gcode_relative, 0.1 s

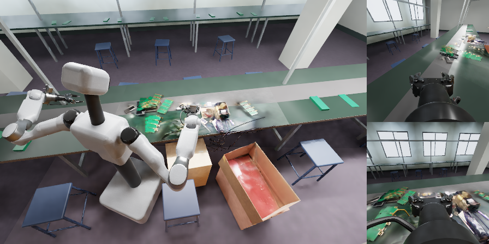R 483 -390 262, 86 35 -38, 37 -93 -2, 88. L 298 568 188, 72 -40 -57, -49 -87 -1, 88. Camera -377 -656 1115, 61 23 -76, 35 -94 0

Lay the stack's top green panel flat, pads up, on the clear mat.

T1 G91 G1 X23.8 Y18.1 Z2.1 A2.0 B0.4 C-0.7 S87.8
